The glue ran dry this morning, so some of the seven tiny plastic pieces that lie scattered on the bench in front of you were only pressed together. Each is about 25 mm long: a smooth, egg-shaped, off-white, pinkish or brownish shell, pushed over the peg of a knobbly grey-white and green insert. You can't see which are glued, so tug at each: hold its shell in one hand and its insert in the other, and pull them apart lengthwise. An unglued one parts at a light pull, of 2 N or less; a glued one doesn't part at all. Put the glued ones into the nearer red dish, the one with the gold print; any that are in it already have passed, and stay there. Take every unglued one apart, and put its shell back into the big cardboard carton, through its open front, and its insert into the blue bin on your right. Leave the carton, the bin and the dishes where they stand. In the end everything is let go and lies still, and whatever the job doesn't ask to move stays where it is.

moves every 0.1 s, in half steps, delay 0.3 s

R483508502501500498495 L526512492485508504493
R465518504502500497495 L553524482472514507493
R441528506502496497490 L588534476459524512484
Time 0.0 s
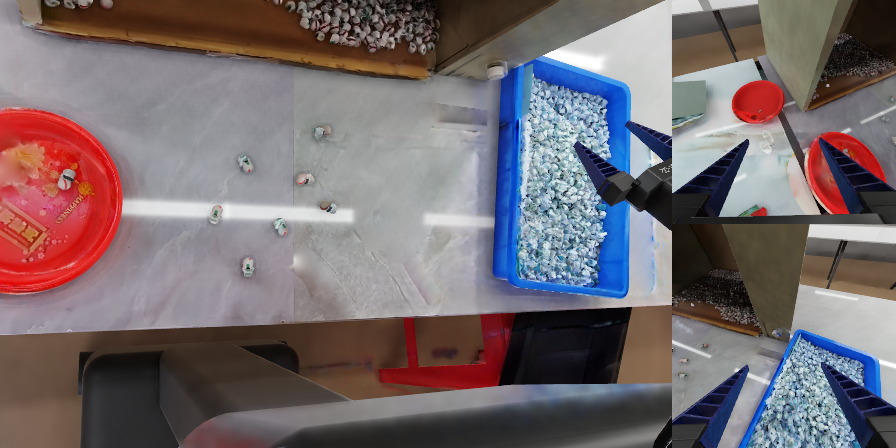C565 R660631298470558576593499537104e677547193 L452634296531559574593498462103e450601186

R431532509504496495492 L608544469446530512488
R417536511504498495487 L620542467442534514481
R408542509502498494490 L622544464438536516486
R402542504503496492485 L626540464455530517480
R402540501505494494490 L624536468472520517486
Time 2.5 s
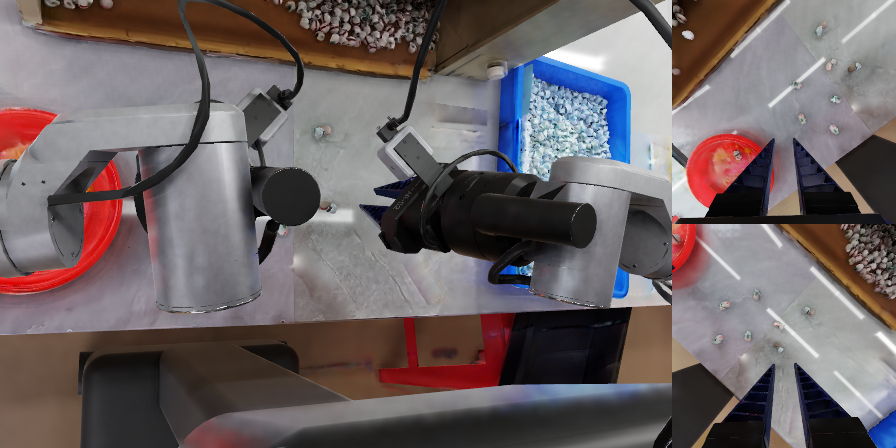C565 R583656274473593524569501573029e661587246 L530657273518596522578500437028e457599246

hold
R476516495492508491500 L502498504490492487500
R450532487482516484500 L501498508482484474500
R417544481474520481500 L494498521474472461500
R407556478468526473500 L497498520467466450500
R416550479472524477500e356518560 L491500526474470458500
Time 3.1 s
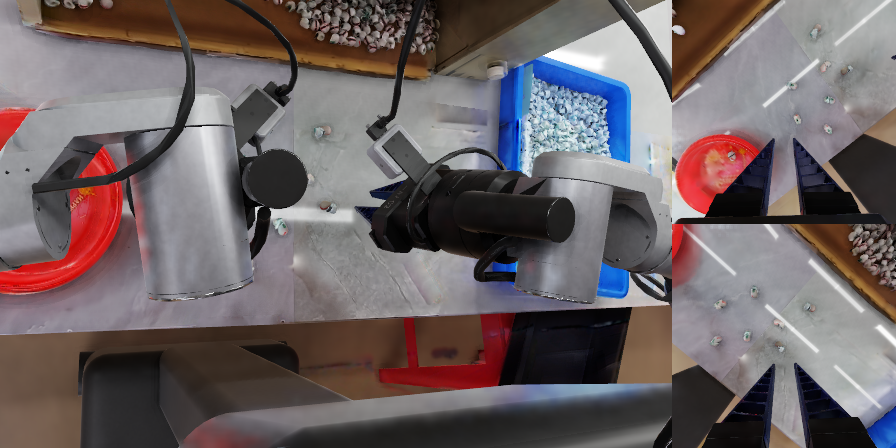C565 R578660272480596520573501568029e652591251 L531656273527595516580487442028e454598243

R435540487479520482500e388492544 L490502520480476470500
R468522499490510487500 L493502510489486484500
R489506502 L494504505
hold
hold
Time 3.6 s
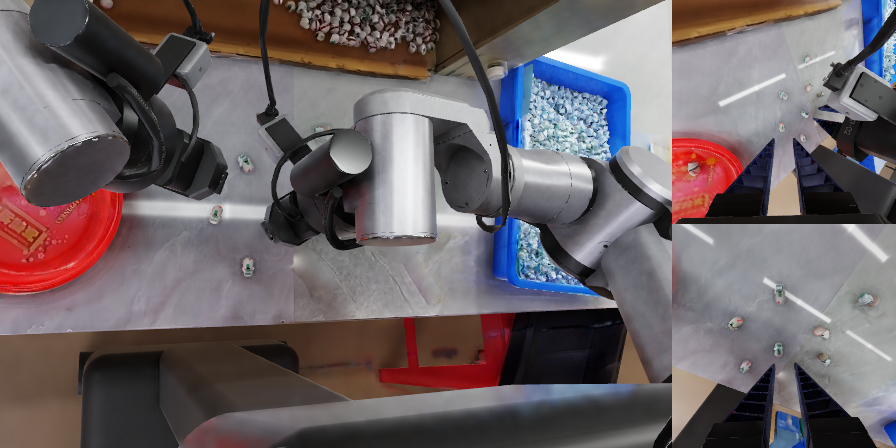C565 R560671267500600500584500554029e623599264 L531655277555584506580450466028e446596232

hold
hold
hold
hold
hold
